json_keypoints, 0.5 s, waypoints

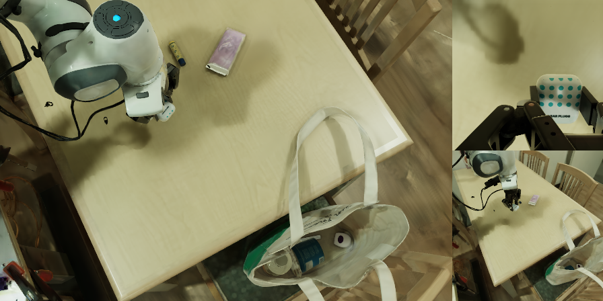R 540 53 101, 4 -2 -100, 90 42 3, 44. Camera 486 -347 1032, 14 25 -96, 88 -47 0
{"arm": {"points": [535.6, 55.2, 221.3, 511.5, 39.6, 100.5, 569.3, 66.7, 102.4]}}

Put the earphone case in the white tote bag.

{"arm": {"points": [596.5, -98.4, 272.4, 611.9, -122.5, 155.3, 629.8, -106.3, 156.8]}}
